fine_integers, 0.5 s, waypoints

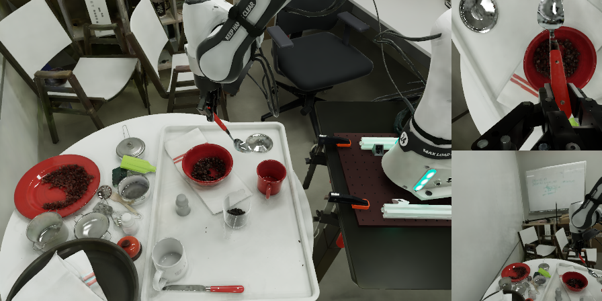R 518 -160 245, -3 -3 -100, 34 94 -4, 18. Camera 458 556 889, 2 -67 -74, -100 -3 0
51834,-15959,24508,-5405,-30648,477,1760

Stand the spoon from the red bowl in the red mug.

37517,-15662,25716,-17222,-28277,1910,20
